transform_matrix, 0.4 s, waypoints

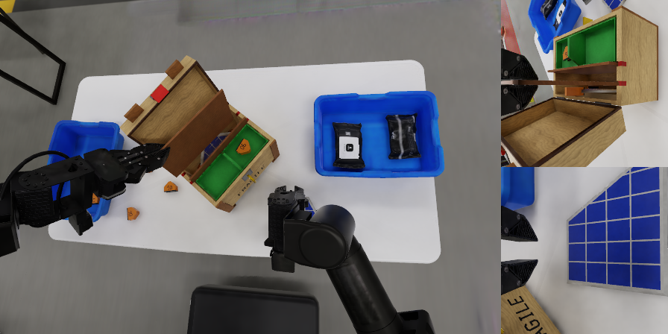R 418 -165 84, 41 0 -91, 0 100 0, 22. L 462 104 292, 54 -42 -73, 62 78 1, 5. Camera 296 -199 855, 23 18 -96, 6 -98 -17
right matrix: -0.911 0.003 0.413 0.418 0.002 1.000 -0.003 -0.165 -0.413 -0.002 -0.911 0.084; gripper: 0.022
left matrix: -0.568 0.619 0.542 0.462 0.455 0.785 -0.421 0.104 -0.686 0.007 -0.728 0.292; gripper: 0.005

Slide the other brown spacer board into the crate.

right matrix: -0.911 0.002 0.413 0.418 0.001 1.000 -0.002 -0.165 -0.413 -0.001 -0.911 0.084
left matrix: -0.574 0.617 0.539 0.460 0.451 0.787 -0.421 0.104 -0.684 0.001 -0.729 0.295; gripper: 0.000
